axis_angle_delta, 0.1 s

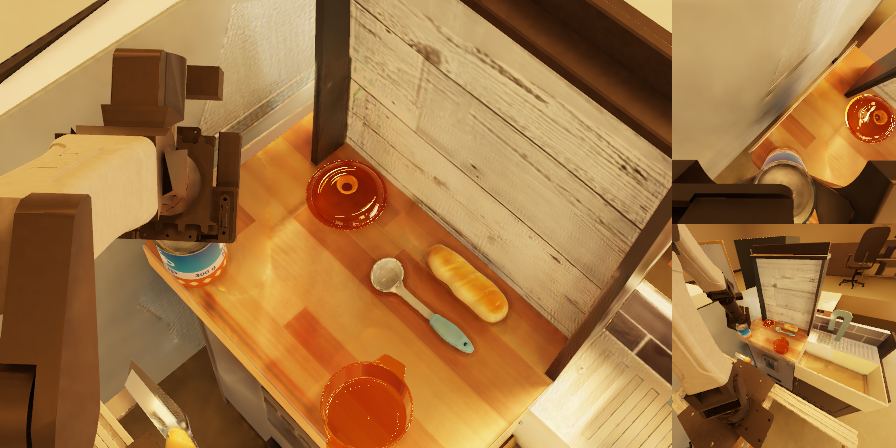R 269 266 60, 33 32 -89, 69 -72 0, 61. Camera 107 -119 806, 33 35 -88, 73 -69 0

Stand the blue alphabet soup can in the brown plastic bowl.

position: 0.4 -0.2 5.0; rotation: 0.59 -0.78 -0.22 1.8; gripper: 4.9
